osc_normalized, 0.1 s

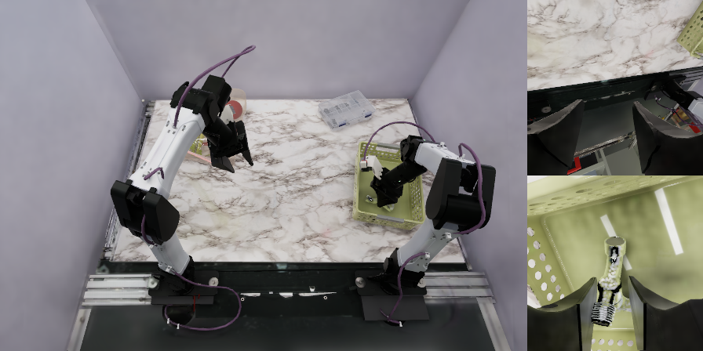R 268 -325 41, -1 43 -90, 90 -40 -20, 35. L 272 133 254, 10 -37 -92, 16 -91 38, 56. Camera -172 63 918, 52 0 -86, 0 -100 -1

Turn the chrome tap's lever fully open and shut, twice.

[-0.005, -0.003, 0.045, 0.000, 0.000, 0.000, -0.12, 0.000, 0.000, 0.000, 0.000, 0.000, 0.000, -0.27]
